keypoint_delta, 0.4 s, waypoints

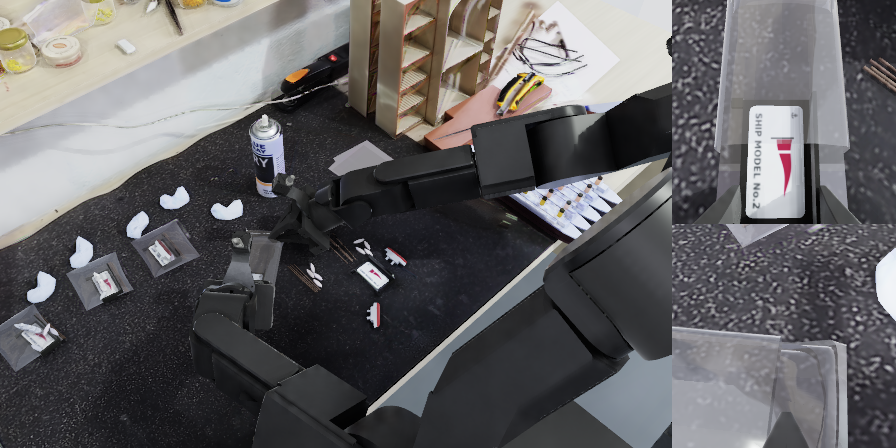R -103 900 757, -81 59 -1, 0 1 100, 0. L -136 898 636, 7 72 70, 99 0 -11, 33. Camera 920, 0 75 66, 100 0 0

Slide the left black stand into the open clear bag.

R501502499504505502504505502 L501500511494501500506501499
